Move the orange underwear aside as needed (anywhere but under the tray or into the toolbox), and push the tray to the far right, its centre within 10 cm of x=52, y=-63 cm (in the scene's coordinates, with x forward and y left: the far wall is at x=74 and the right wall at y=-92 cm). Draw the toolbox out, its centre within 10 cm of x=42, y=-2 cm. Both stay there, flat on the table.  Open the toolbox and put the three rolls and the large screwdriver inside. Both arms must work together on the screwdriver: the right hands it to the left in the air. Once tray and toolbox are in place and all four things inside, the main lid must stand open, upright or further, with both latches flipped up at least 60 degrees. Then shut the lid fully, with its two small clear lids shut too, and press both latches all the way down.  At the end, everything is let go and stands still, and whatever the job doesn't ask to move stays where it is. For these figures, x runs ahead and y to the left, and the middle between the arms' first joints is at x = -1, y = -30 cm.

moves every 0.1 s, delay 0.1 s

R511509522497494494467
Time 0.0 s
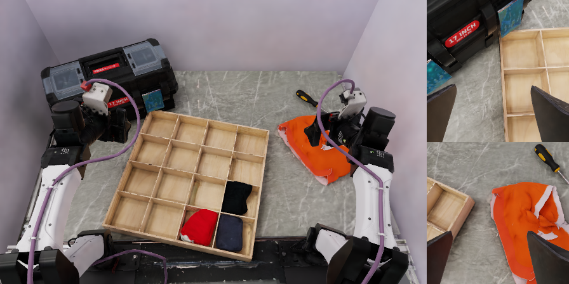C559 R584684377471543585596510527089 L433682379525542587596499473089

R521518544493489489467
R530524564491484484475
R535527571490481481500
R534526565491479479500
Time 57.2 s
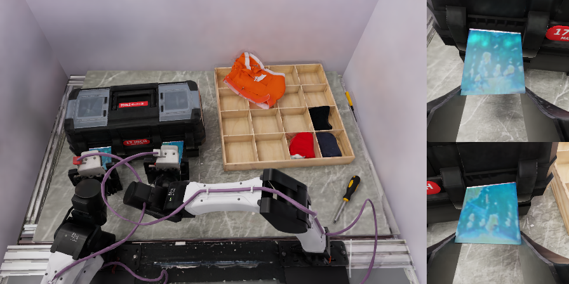C559 R474701355500523597600500500066 L423703348478528594597500523064

R499502497499499497500 L502503500
R499500497 L502503500
R499500497 L502503500
R499500497 L502503500
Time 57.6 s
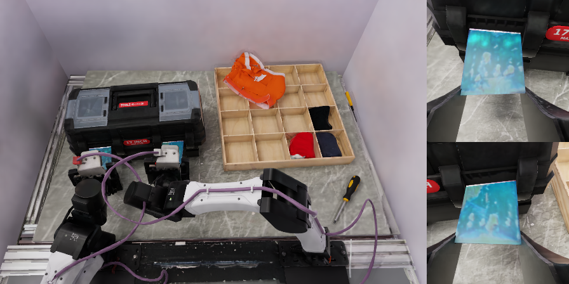C559 R474702355500524597600501500066 L423703348478528594597500523064

R499500497 L501503500
R499500497 L501503500
R499500498 L501502500
R499500498 L501502500
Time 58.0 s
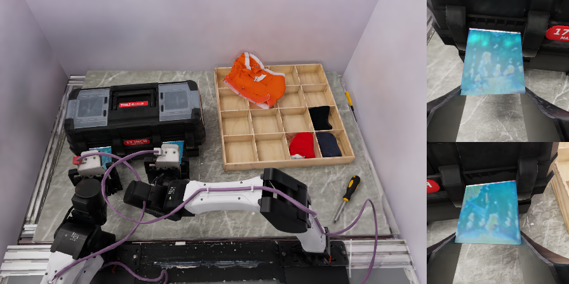C559 R474702355500525597600500500066 L423703348478528594597499523064

R499501498 L501502499
R499501498501499498490 L501502499500501500525
R499501498 L501502499500500500525
R499501498 L499502499499501502520
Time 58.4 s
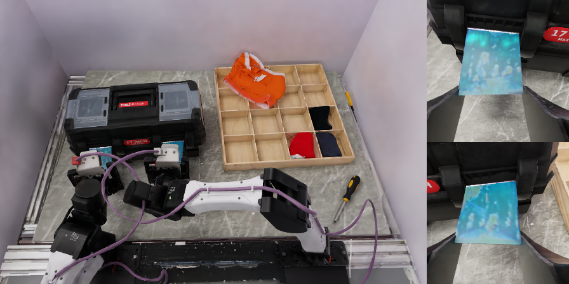C559 R474702355500525597600500500066 L425703349481528594598494521078

R499501498 L489503497498497508500
L489503497498497509500
L489503497498497509500
L489504497497497509500
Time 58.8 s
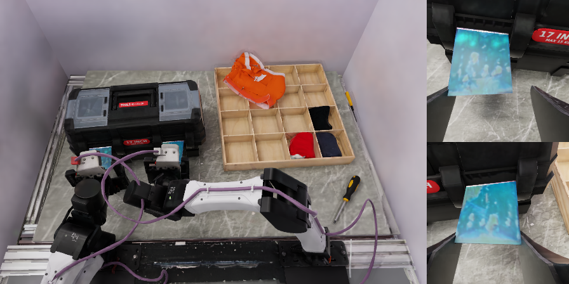C559 R474701355500524597600500500066 L426703349484527595598491519089

L490492497497497508500
L492480496497497506500
R502501499 L493467496498497505500
R502502499 L494461496498497503500
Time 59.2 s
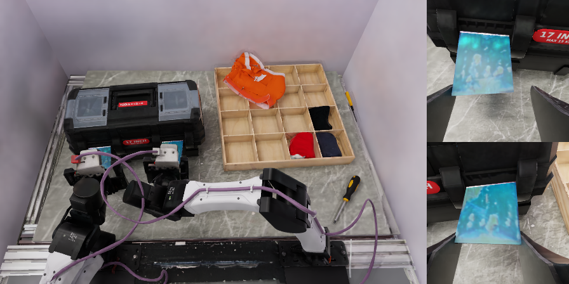C559 R474701356500523597600500500066 L425699349483527595598495519089

R502502499 L495476496497497503500
R502502499 L495492496496497503500
R502502499 L495505497496498503500
R502502499 L495507497496498503500
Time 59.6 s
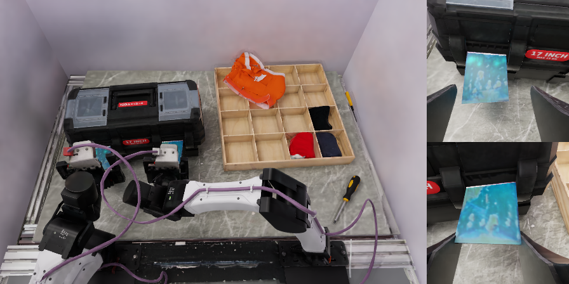C559 R473701356500523597600500500066 L425690348483526595598495519089

R502502499 L495505498497497502500
R502502499 L496505498497498502500
R502502499 L495504498497497502500
R502501499 L497503499
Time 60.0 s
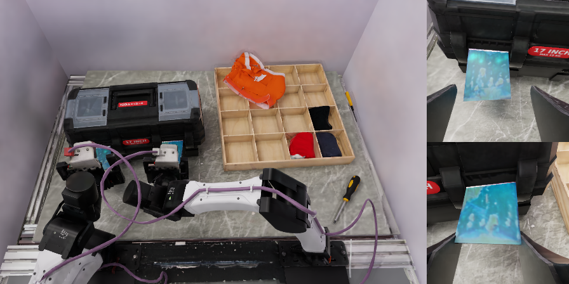C559 R473701356500523597600500500066 L424691348481527594598497520089

R502502499 L498502500
R501501499
L500497500
L501497500
